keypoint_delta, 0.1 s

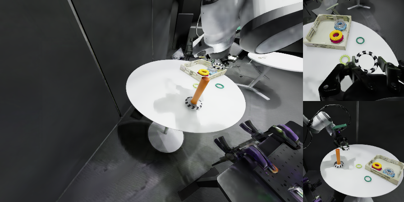R 349 204 455, 59 69 41, 57 1 -82, 61. Camera 437, 1 72 69, 100 -1 0

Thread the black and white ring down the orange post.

R465491469522505463475504528
